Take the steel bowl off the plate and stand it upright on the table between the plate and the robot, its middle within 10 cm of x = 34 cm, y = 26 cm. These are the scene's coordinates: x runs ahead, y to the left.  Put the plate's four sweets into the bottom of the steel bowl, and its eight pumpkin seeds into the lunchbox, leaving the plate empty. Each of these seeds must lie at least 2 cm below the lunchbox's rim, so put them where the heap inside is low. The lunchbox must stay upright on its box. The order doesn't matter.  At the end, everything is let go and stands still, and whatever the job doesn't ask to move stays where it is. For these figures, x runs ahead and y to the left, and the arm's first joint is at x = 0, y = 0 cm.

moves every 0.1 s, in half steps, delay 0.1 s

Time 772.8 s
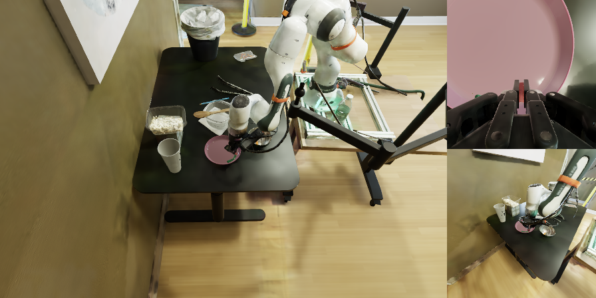C554 R516757436496600501570502571009e581603471

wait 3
R501490501
R501478501
R501444501
R501412501
R506374503
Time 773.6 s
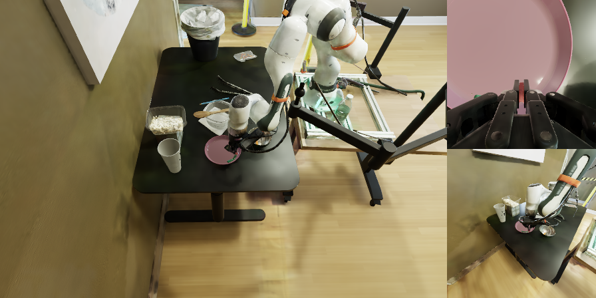C554 R516756437497600502570501571009e581602472

R514346506499502501491
R543358523
R570382536
R586408548499502501491
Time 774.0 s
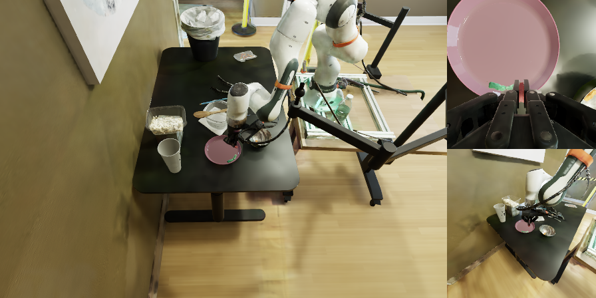C554 R516740437498600501571501570009e588593477

R599436556
R603452557499506501491
R603462557500506503491
R576468541498506504491
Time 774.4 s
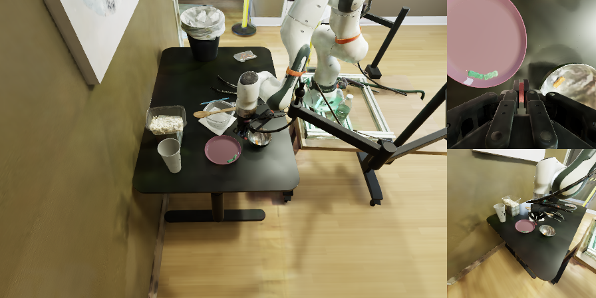C554 R528734444501600502571498570009e596584484

R574476538497506506491
R574484538496506507491
R582490544496506507491
R578514539496506507491
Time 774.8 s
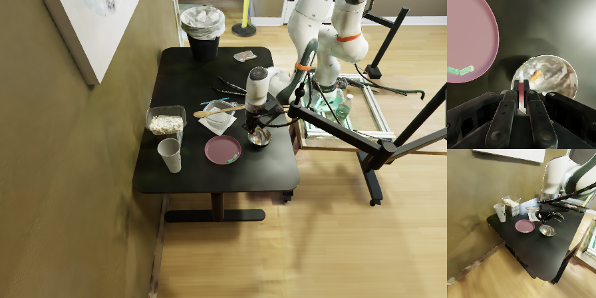C554 R538733450502600502572497569009e601580488

R567534533496506507491
R553546524496506507491
R536538513496506507491
R521540502497506506491
